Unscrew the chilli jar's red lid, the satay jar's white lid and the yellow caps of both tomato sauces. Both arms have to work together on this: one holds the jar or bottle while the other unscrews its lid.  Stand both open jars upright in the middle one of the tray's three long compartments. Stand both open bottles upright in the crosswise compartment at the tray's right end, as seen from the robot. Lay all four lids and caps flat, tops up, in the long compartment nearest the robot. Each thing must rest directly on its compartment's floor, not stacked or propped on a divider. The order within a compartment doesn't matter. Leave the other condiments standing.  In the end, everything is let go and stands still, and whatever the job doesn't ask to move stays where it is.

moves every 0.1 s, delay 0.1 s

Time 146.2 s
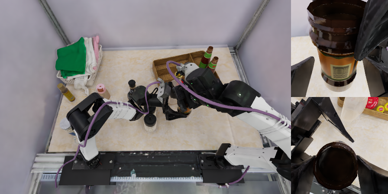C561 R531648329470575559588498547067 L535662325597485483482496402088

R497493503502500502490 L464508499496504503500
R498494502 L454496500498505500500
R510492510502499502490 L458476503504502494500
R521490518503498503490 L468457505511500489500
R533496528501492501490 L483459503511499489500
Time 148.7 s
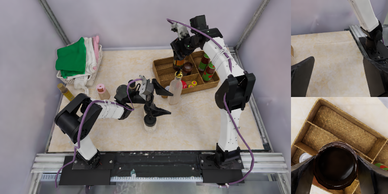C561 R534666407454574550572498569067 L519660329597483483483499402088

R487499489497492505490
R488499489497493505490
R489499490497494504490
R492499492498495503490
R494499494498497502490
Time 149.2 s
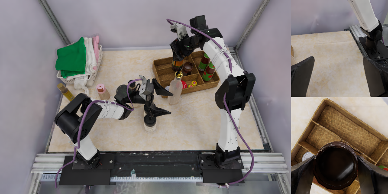C561 R532666405450573546568501573067 L519660329597483483483499402088

R497499497
hold
hold
R501499502
hold
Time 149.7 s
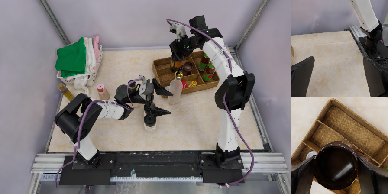C561 R531666404448573544567503574067 L519660329597483483483499402088

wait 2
R501503500
R501503500
R501502500
R501502500
R501506500
R501508500
R501512500
R501515500
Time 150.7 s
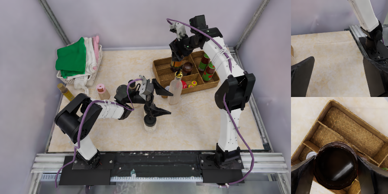C561 R531666404448573545567502575067 L519660329597483483483499402088

R501513499
R501506500
hold
R501497502
R501498501
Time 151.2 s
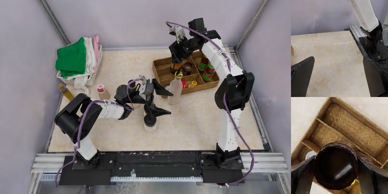C561 R531669404448574543567503574067 L519660329597483483483499402088

R501498500
R501498500
R501497499
R501494499
R501493499
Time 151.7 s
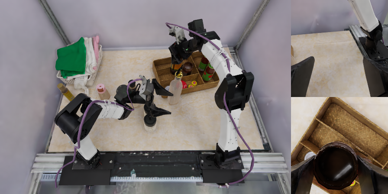C561 R531671404448574543567504574067 L519660329597483483483499402088

R501492499
R501491499
R501493499
R501496500
hold
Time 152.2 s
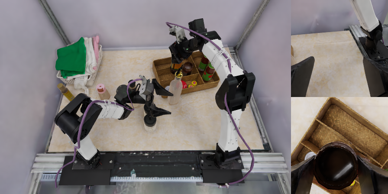C561 R531669404448573545567502574067 L519660329597483483483499402088

R501502500
R501503501
R500503500
R500506502
R500510503500500500490
R499514505502500501490
R498517507503500501490
R499524506503500501490
R499524507504500501490
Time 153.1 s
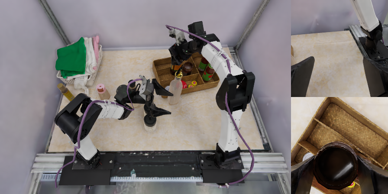C561 R531675404448573544567503574067 L519660329597483483483499402088

R499526505504500501490
R500527502502500501490
R500521501502500500490
R501514501502500500490
R500507503
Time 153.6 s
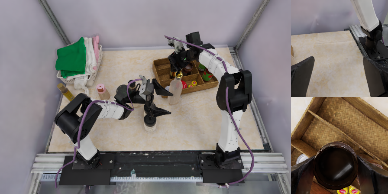C561 R531687403449575543567504574067 L519660329597483483483499402088

R500505504
R500504503
R500504502
R501504501
R501504500
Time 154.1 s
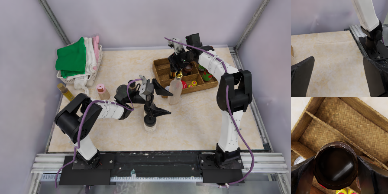C561 R531688404448573545567502574067 L519660329597483483483499402088

R501504500500500500518
R501504500500500500518
R501504499499500500516
R502513493495500499500
R503525489491500498500
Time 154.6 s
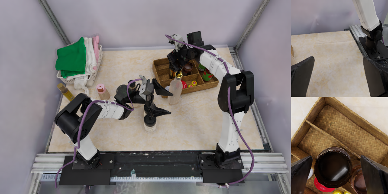C561 R530682407447568551567497574084 L519660329597483483483499402088

R503528489490500498500
R503527489490500498500
R506516485490500498500
R509504482490499498500
R513486477491499498500
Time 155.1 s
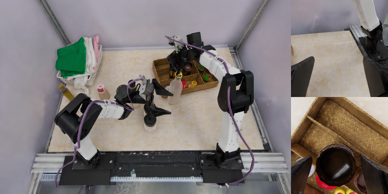C561 R531685403448572546567501574084 L519660329597483483483499402088

R515468473492498498500
R516446480497499500500
R515428483
R508422496507499502505
R504426505512499503505
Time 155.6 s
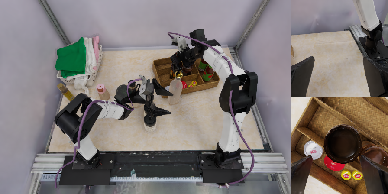C561 R535678397450578538568508573084 L519660329597483483483499402088

R502448505510499502500
R502468501506499501500
R503478500504499501500
R503479501505499501500
R502478503506499501500
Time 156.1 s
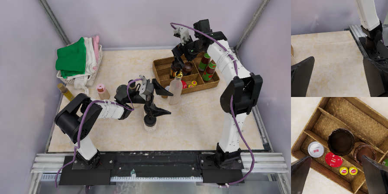C561 R536668398449575541568505574088 L519660329597483483483499402088

R502478504506499501500
R502479503506499501500
R501482502505499501500
R501489500
R500494500
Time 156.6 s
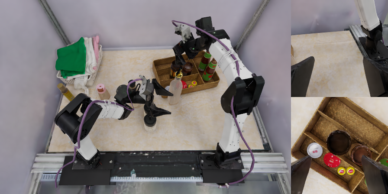C561 R536663399448573544567502574088 L519660329597483483483499402088

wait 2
R500502500
R500502500
R500502500
R500502500
R500502500
hold
R500502500
hold
R501506501499506504488
R501509503499512509488
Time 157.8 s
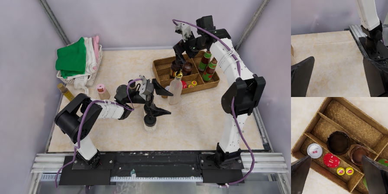C561 R536662399448572545567502575087 L519660329597483483483499402088

R504519498496517511473
R506524494494519513481
R507526493494520513470
R508527493494520512482
R507528494495518511470
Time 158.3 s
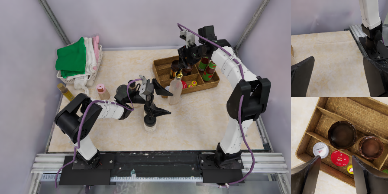C561 R539671394449572547577515561048 L519660329597483483483499402088

R507529496496517510481
R506535499498514508472
R505540502500510506484
R503542501499506503480
R503542500498504500491
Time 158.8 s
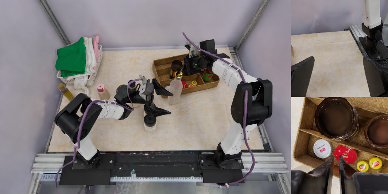C561 R541686389450571549584527547004 L519660329597483483483499402088

R501530502498502500500
R501524502
R501521502497502499500
R501521500497502499500
R501522500497502499500
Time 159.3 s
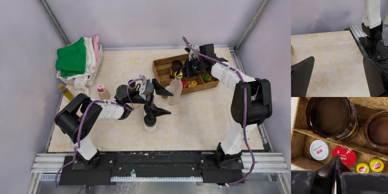C561 R541688389450570550584526547000 L519660329597483483483499402088

R502522500496502499500
R502521499496502499500
R502515498497502499500
R502506499
R501499501
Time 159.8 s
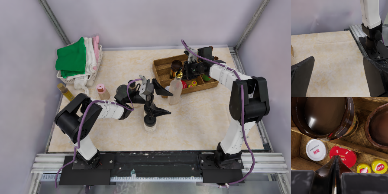C561 R542694389451573548585528545000 L519660329597483483483499402088

R500496502
R500496501
R500497500
R499497500
R499497500
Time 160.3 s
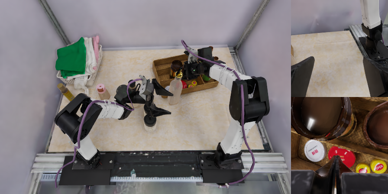C561 R542694389452572549585527544000 L519660329597483483483499402088

R499497500
R500497500
R500497500
R500497500
R499501502502500501500
R499505505
R498513506503500501500
R498520505
R498527502
R498531501498499500500
R498530500
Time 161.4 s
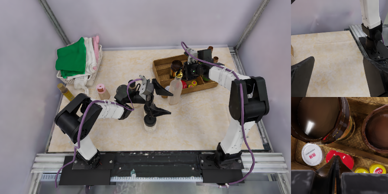C561 R542698391451570552585526545000 L519660329597483483483499402088

R499527500
R500523498
R500521497
R500521496
R499522495
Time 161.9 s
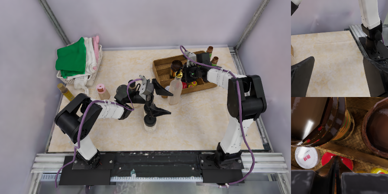C561 R542703390451571551585526545000 L519660329597483483483499402088

R500522493
R500522493
R500519493497499500500
R499515495497499500500
R500505492494499499500
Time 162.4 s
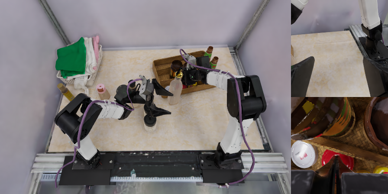C561 R542706388451571551585526545000 L519660329597483483483499402088

R501497487491499499500
R501484487491499499500
R500468491493499499500
R500448496497499500514
R501434497499499500507
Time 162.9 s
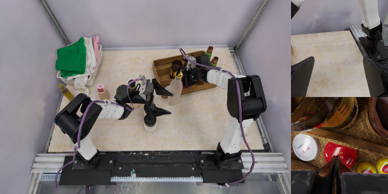C561 R542703385452576544586529542001 L519660329597483483483499402088

R503429498500499500513
R503430498501499501500
R504446497500499500522
R505461496499499500517
R505472495498499500528
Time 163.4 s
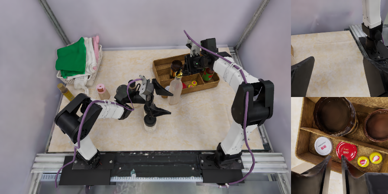C561 R542681388452573548586528544023 L519660329597483483483499402088

R505477496499499500517
R505476497500498501528
R505475498500498501517
R504473499501498501528
R503473499501498501517
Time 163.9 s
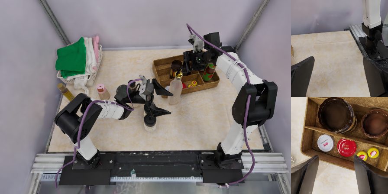C561 R544674388453574547586528542063 L519660329597483483483499402088

R501475501502497501523
R501477503503497501512
R501482503503497501509
R501489501502497501500
R500493499
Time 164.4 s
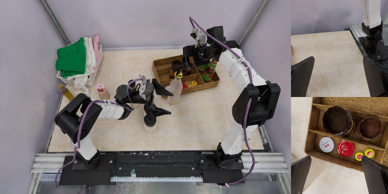C561 R545667390453573550586527543088 L519660329597483483483499402088

R500494499
R499494499
R499494500
R499494500
R499495500
